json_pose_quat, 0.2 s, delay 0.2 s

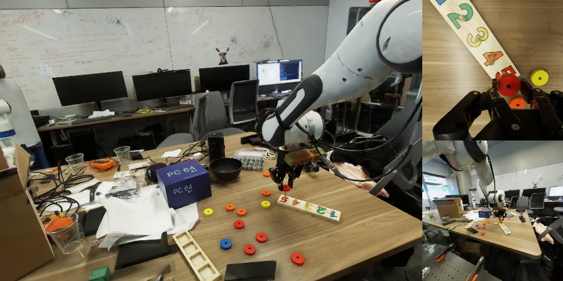R 707 -34 76, 0 0 -100, -5 100 0, 36. Camera 90 385 538, 92 -21 -33, -25 -96 -9
{"arm": {"position": [0.707, -0.034, 0.076], "rotation": [0.001, 0.023, -1.000, -0.002], "gripper": 0.036}}

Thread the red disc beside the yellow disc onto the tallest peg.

{"arm": {"position": [0.706, -0.034, 0.073], "rotation": [0.000, 0.023, -1.000, -0.002], "gripper": 0.000}}
